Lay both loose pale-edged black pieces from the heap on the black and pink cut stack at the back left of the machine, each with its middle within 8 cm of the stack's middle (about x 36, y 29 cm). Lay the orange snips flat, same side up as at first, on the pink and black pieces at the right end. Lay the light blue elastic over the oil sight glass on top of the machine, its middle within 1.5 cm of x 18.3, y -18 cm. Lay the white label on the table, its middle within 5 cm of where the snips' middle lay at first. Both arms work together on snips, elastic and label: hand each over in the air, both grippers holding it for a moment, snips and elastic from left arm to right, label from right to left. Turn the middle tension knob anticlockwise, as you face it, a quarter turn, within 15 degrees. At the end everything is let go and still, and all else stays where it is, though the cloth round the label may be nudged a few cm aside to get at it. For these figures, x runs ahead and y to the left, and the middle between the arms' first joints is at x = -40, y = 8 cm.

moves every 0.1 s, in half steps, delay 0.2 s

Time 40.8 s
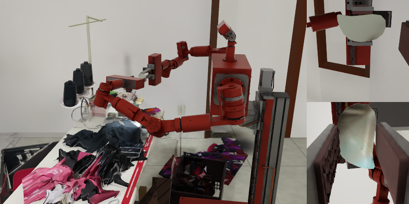C520 R487627687456500410500600500023e549631819 L484627677542514590410501543062e502648580

hold
L507502522e502502513
L527506565e507508535
L533506573e509508539
L519502537e504504520
L503500505
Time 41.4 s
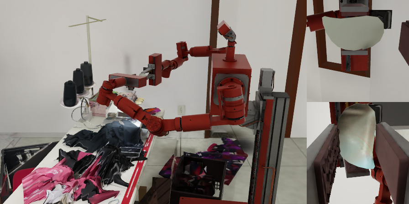C520 R487627687456500410500600500023e549631818 L489627688543513589410500543062e503649583

hold
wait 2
L500500500502500501495
L500500500502500501495
L500500500500500500490
L500500500500500500490
